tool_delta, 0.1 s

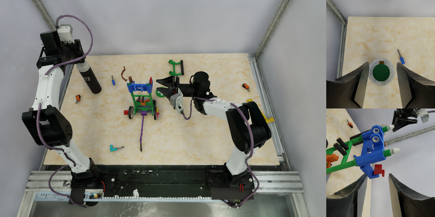R -47 716 521, -100 -1 5, 3 -93 38, 36. L -424 675 677, 0 50 87, 100 -1 0, 48. Camera 946, -3 87 49, 100 4 0

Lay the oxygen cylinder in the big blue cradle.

R500500500500500500501 L500500500500500500496
